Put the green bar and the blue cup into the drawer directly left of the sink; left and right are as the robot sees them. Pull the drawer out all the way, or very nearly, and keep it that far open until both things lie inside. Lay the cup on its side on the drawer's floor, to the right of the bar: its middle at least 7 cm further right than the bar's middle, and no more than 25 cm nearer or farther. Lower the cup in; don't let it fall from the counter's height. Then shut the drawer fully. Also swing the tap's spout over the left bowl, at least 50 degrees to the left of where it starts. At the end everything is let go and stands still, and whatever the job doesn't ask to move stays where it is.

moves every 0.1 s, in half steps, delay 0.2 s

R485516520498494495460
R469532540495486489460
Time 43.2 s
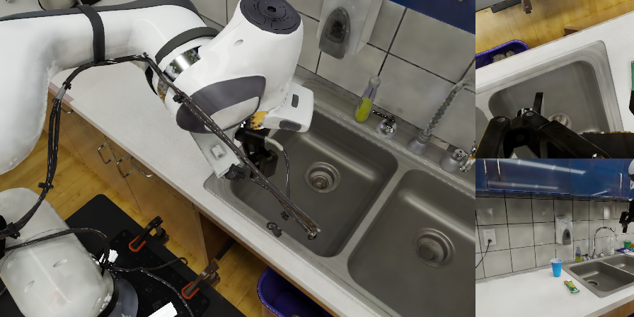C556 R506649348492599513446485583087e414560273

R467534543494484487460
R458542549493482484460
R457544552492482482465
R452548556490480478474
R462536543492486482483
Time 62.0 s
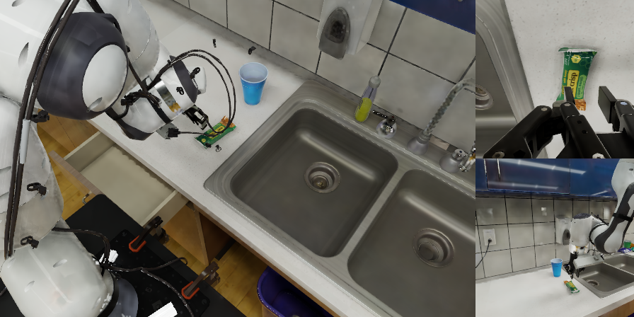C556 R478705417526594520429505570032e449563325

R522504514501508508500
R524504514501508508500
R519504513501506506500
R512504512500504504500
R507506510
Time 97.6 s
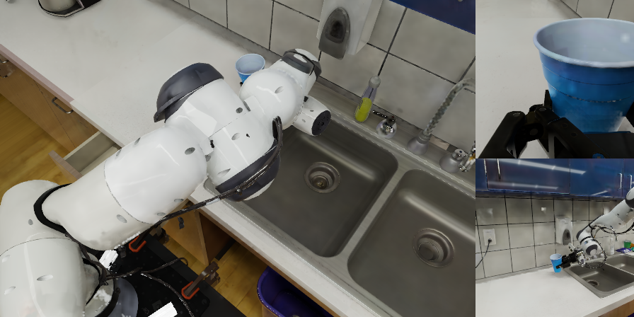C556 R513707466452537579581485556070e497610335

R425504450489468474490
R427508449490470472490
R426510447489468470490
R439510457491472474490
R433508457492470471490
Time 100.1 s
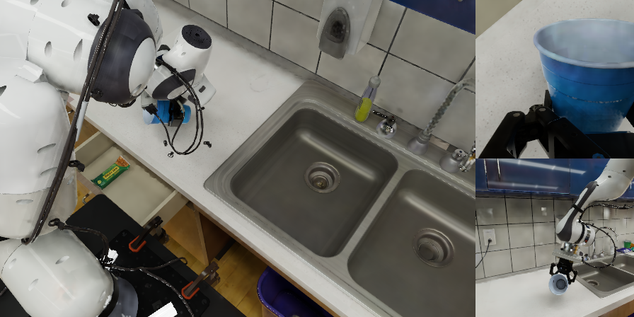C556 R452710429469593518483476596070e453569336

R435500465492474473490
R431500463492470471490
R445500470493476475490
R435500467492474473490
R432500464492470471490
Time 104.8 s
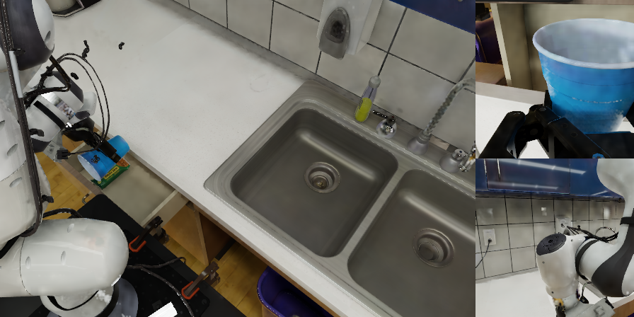C556 R415720398535594499426528561070e424565335

R505562502
R501560508
R498556514
R495554519
R494554520
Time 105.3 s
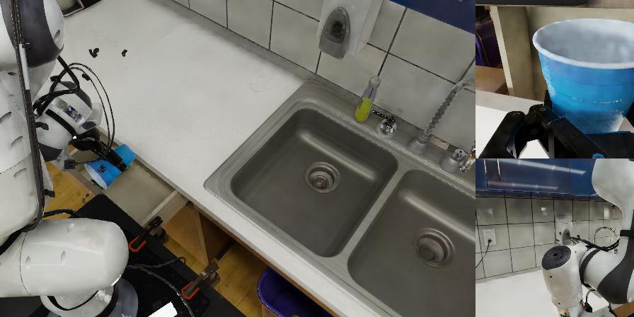C556 R418727395536593498426530560070e424569340

R493558518
R491564515
R490572513
R490582513
R490590513
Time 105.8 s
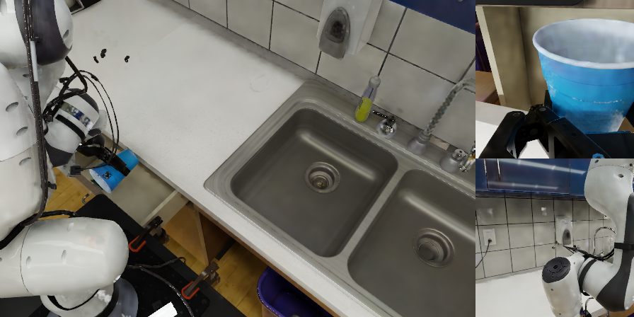C556 R418735396536593498426530561070e424574347

R493594514
R493596514501500506490
R497594519497502508490
R501584522494504511490
R502570523494504511490
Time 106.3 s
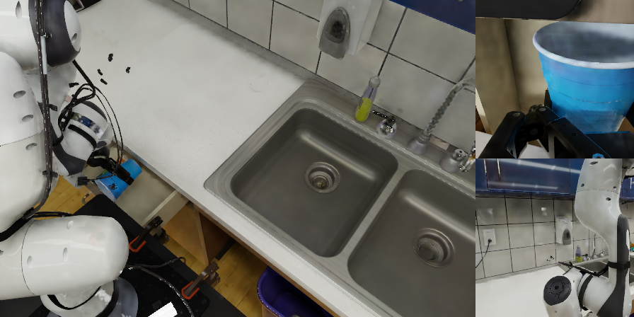C556 R418748396536593498426530561070e421583356

R501560522492502512490
R499552518492502512490
R498546516492502512490
R495542513493502514490
R493536510495500513490
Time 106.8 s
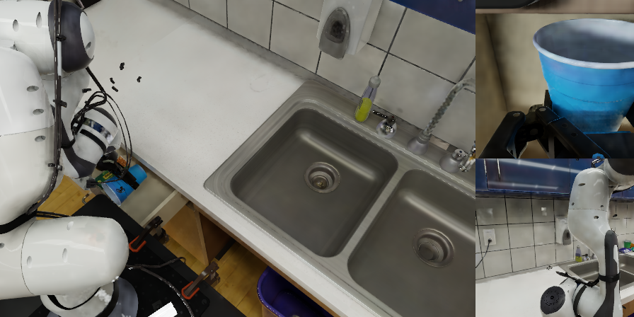C556 R419757398534594494427530561070e422591363

R492534508494500511490
R492532506494500511490
R489534505494500511490
R490528507496500511490
R492524506496500511490
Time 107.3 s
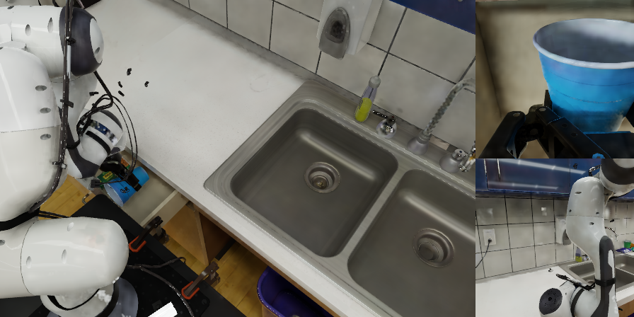C556 R420761399532594492427530562070e424595365

R492518506498498510490
R492516506497498508490
R491514504497498508490
R493514505497498508490
R495512502499500507490
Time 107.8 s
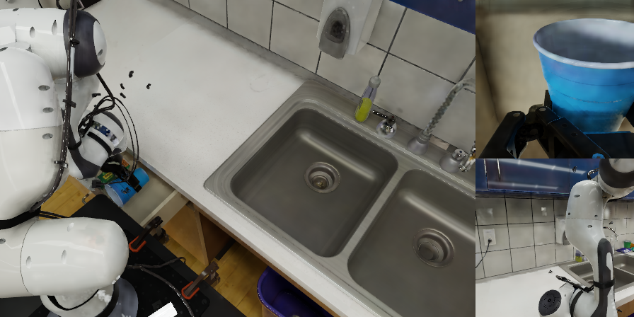C556 R419763399531595491427530561070e424596366

R496510502
R498506501
hold
hold
hold
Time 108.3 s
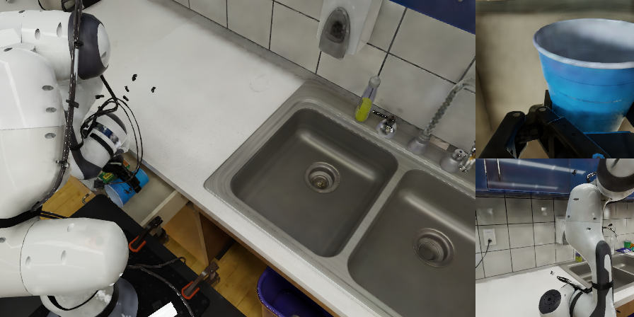C556 R419765399528596491426527561070e425598367

hold
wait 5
R500496500500500500518
R500496500500500500518
R500496500500500500518
R500496500500500500513
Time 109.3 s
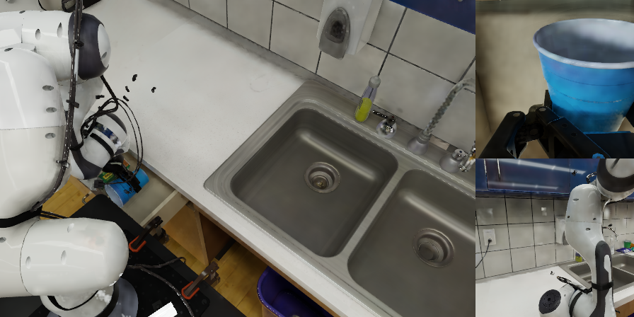C556 R419765400527596491426527561072e425598367

hold
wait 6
R503500497
R496472500
R489444505501498497500
R478398510
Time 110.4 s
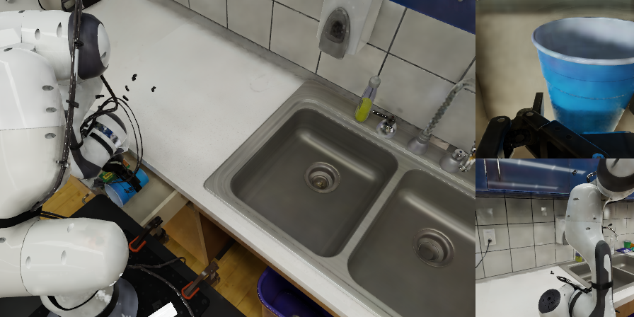C556 R418765400527596491426527561087e425597367

R472364510505498496500
R461342502512498497500
R458336488517498499500
R463354475518498501500
R469374470518500501500
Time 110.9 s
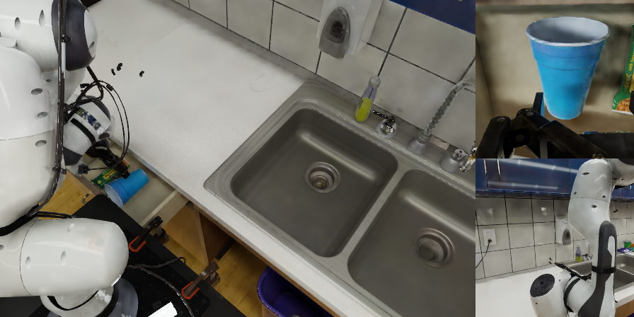C556 R410747404526596495424523561087e424585358

R486416473513502499500
R496454480508504499500
R501482488504504498500
R501496493
hold
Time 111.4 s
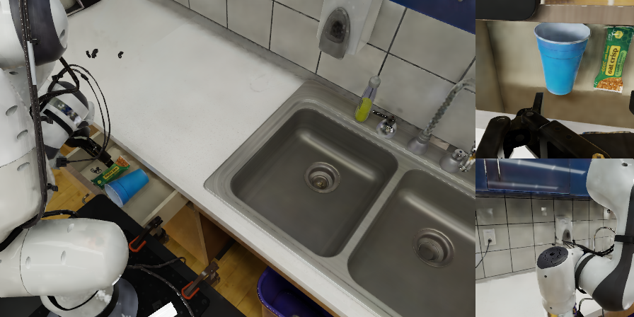C556 R405729401525597504422517560087e424571343

hold
hold
hold
hold
hold
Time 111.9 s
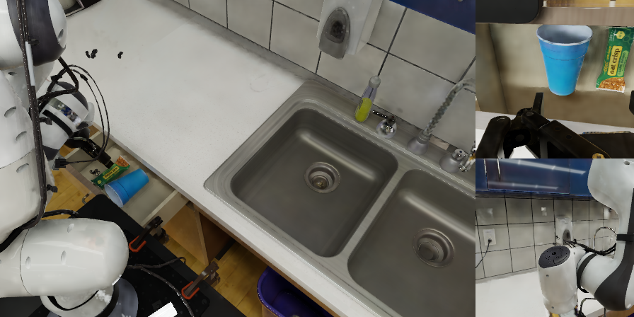C556 R405728400525597504423517562087e424570342

hold
hold
hold
hold
R477502493504498494460
R452502484508496488460
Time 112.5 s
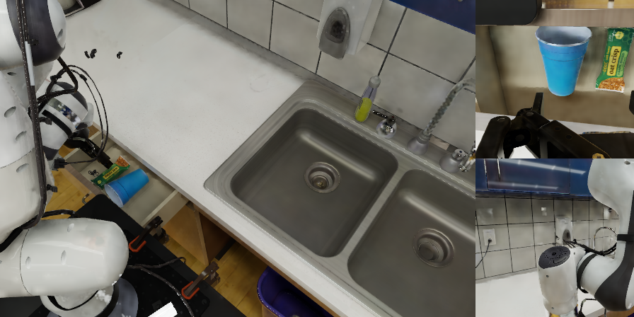C556 R405728400525597504424517562087e423570342

R428504475513494481460
R415504472514492478460
R413506475516492478460
R438506488514494483460
R437514491514494483460
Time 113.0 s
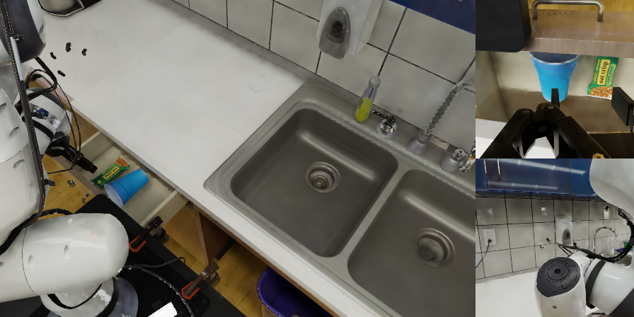C556 R394728395532594510424520561053e416570341

R437524491513494481460
R424530486514494478469
R434530490512494482478
R446554496512494482487
R460578504512494482500
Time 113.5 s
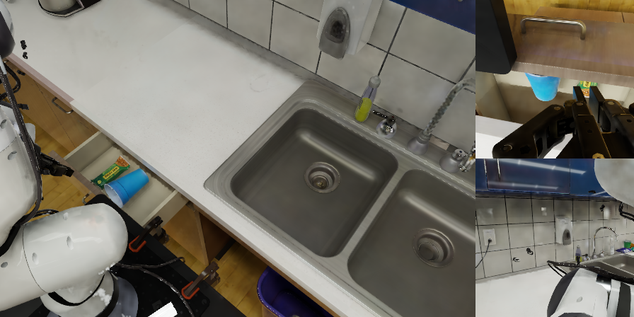C556 R381729390543588521424523561008e406573340

R467600506513496479500
R477590508508496483500
R483598512506496484500
R490602517508496483500
R495610519508496483500
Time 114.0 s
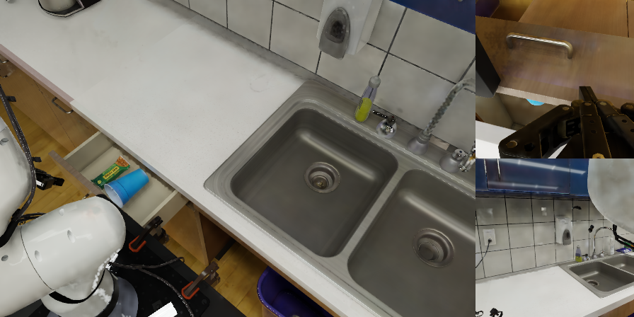C556 R374739388551581529425527560000e394583345

R496596517507496486500
R502596523507496486500
R507594532507496486500
R514572537505498491500
R517552538502498495500
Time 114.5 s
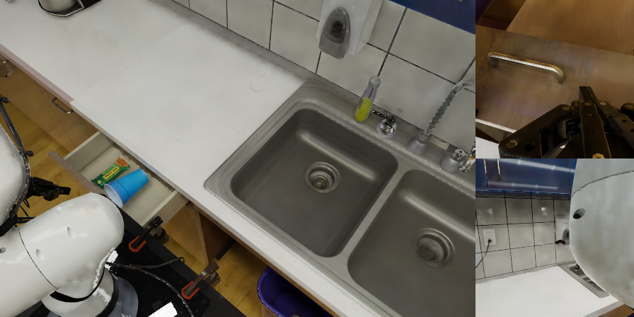C556 R374753389558575533426530561000e385596350

R521532537
R520520535
R526516539498496496500
R532518543498494495500
R547518562499492492500
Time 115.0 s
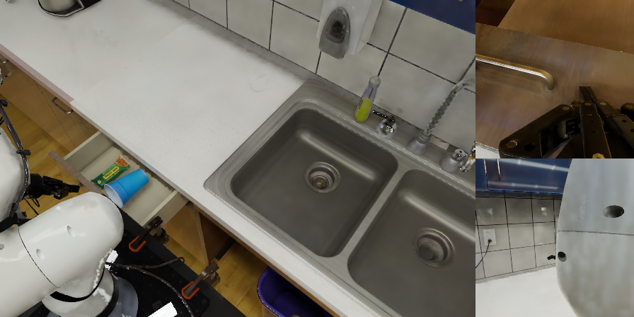C556 R377759395560571535428531562000e382603352

R561518580499492487500
R566516587498492486500
R573516592497490484500
R575516596497490484500
R571516591497490484500
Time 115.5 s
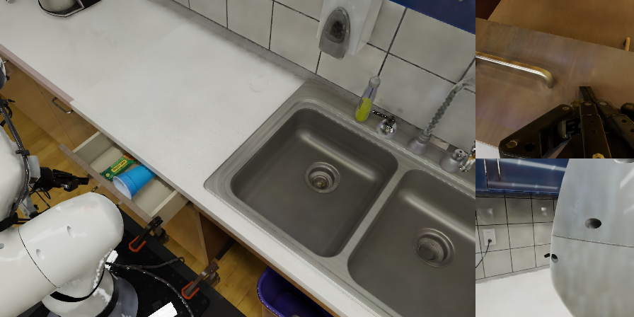C556 R384759403563568538428533561000e383605354

R571516591498490481500
R572514593498488481500
R570514589498488481500
R563514584496490486500
R556514574496492491500
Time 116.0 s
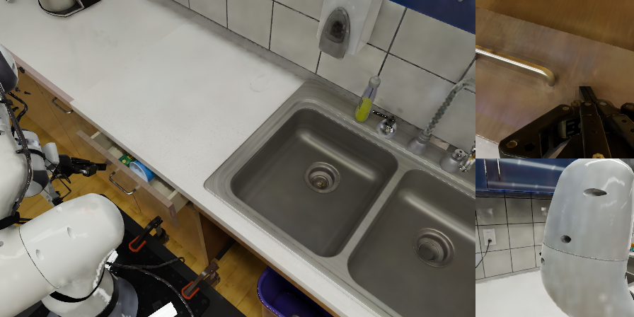C556 R395759417567562541429537559000e385608358

R547514562495494493500
R537516549494494496500
R531516541494496496500
R526518534492494497500
R525520533492494497500
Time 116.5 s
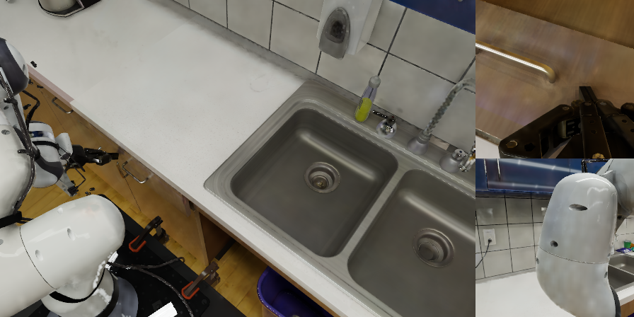C556 R403758426569559543429539559000e388611360

R521520528493494499500
R521520528493494499500
R522520530493494499500
R524520531493494499500
R525520533493494499500
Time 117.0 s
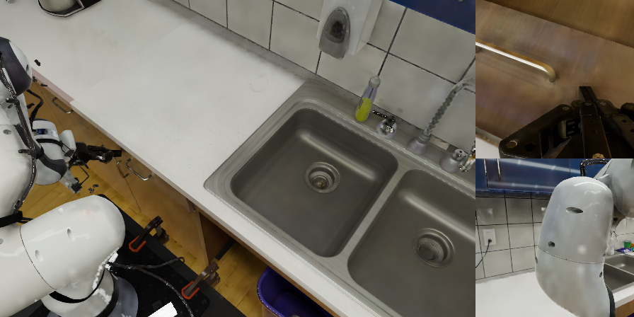C556 R405758429569558543430540559000e388612361

R522520530491494500500
R518520525491494500500
R515520520492494501500
R513520519494494501500
R512520517494494501500
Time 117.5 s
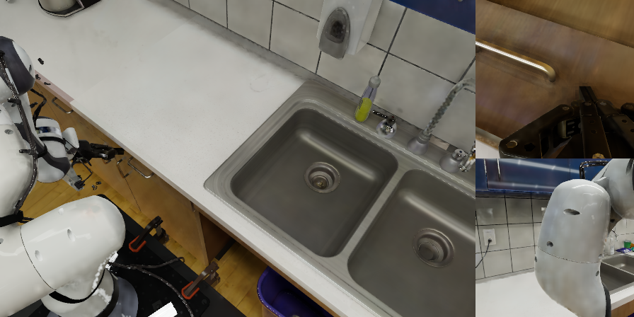C556 R407758431569558543430540559000e389612362

R511520515494494501500
R511520515494496501500
R510516509
R510512507
R510506507
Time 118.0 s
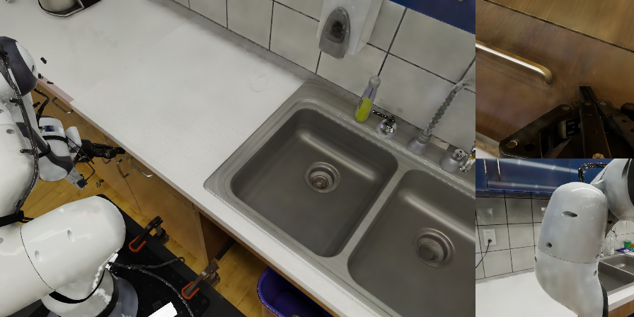C556 R407759432568559543428541556000e390613363

R510502507
R510500507
R510498507
R510496507
R510496507
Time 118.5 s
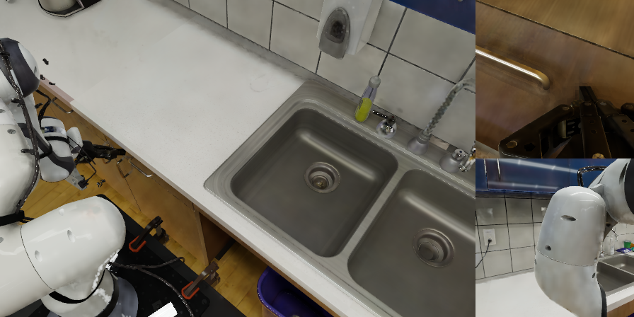C556 R407761432567560543428542555000e390613363

R510496507
R510496507
R510496507
R510496507
R489484490
R469472474
R447440449499502503500
R425410424496504506500
R438368409491506519500
R458380414491506515500
R488360413486508524500
R507354407481510532500
R510386413484508529500
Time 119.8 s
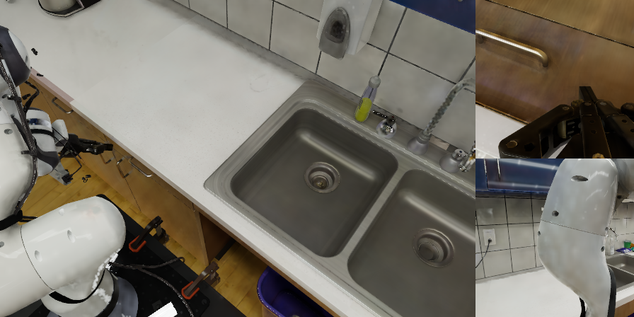C556 R399749429564564542426538556000e393602359

R514372408483508531500
R534370398482508534500
R524398406485508526500
R541392399486508528500
R548416396491508524500
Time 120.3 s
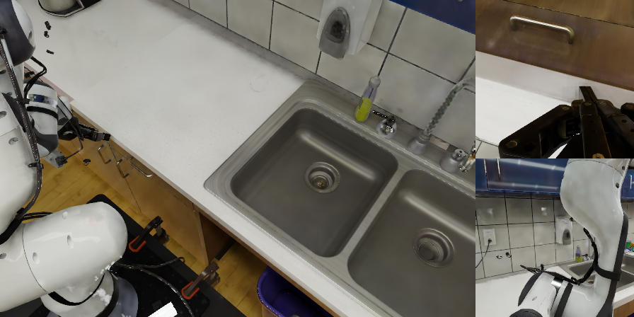C556 R404730425553578533423529556000e407581350

R556434394492508521500
R563446396493508518500
R545462408493506514500
R545470413495506513500
R548476415496506511500
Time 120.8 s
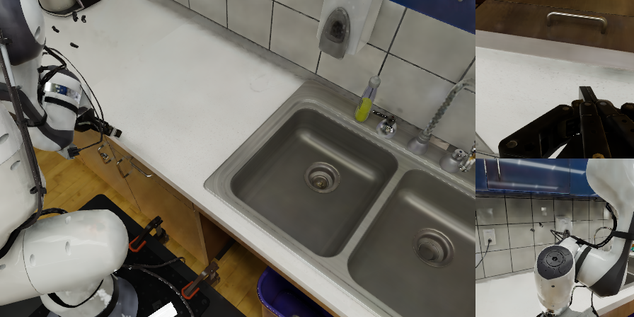C556 R418718417545585527422522559000e419568339

R556480414498506510500
R543482424500504509500
R545480423500504509500
R546480425500506511500
R554480424500506511500
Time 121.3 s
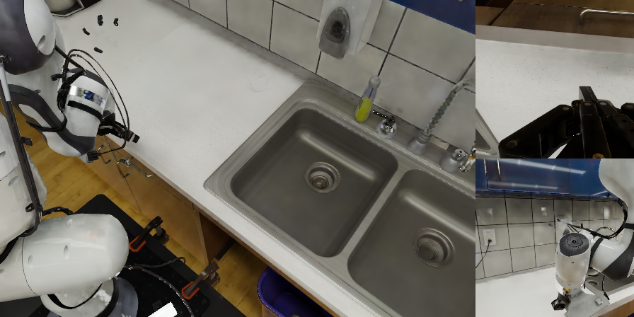C556 R432715410542588524424519562000e426564333

R539480430500504511500
R539480430500504511500
R541480429500504511500
R547482429500506511500
R532484434500504511500
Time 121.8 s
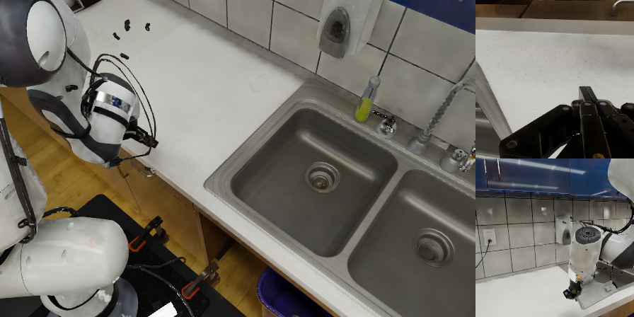C556 R447713404539589523425517564000e432562328

R531484436500504511500
R533484435500504511500
R542482436501506513500
R525484443500504511500
R525484443501504513500
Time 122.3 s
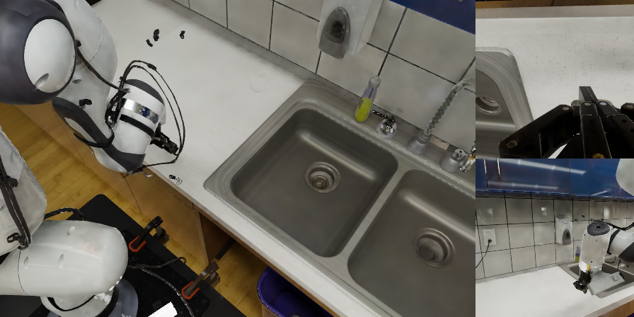C556 R462712398537590521427514567000e437560324

R526484445501504513500
R535484441501506513500
R521486447501504513500
R519486450503504512500
R520486452503506512500
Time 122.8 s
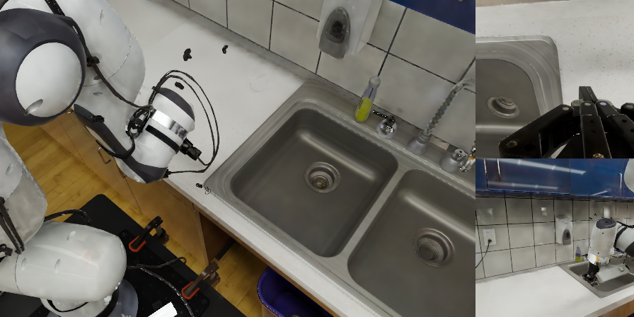C556 R478710392534592519429512569000e442560320

R529486452502506514500
R513488459501506513500
R515488460503506512500
R516488462504506514500
R524486461504508514500
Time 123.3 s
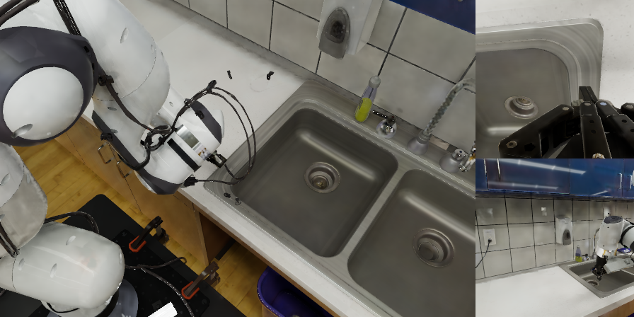C556 R492708385532593518430510571000e446559317

R511490467504506514500
R512488468505506511500
R515486469505506511500
R523484468505506511500
R508486473505506511500
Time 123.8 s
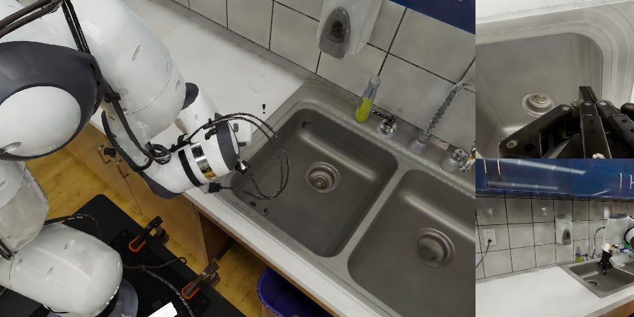C556 R506706379530594517433508574000e448559315

R508484474504504509500
R509480476506504508500
R518476477508504508500
R503480481506504508500
R506476484507504506500
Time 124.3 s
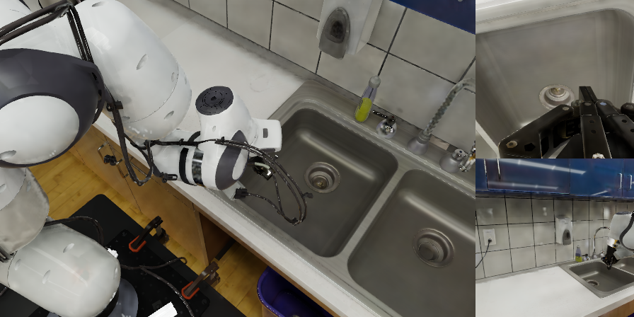C556 R521703374529594517435506576000e449559313

R514472487507504506500
R527468486506504504500
R513474490507504506500
R512472493507504506500
R513472494507502506500
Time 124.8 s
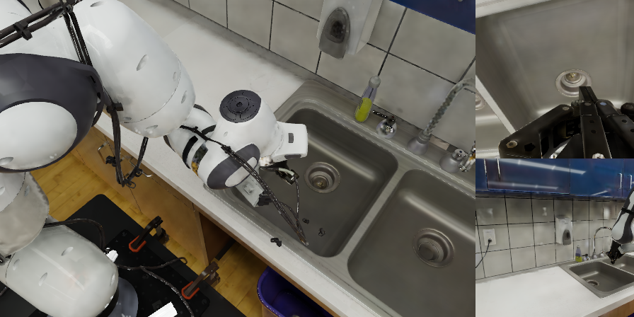C556 R534697369532593520438505578000e450559312

R522466495507502506500
R509474500508502508500
R526462499511504504500
R544450500513504501500
R565436500516504497500
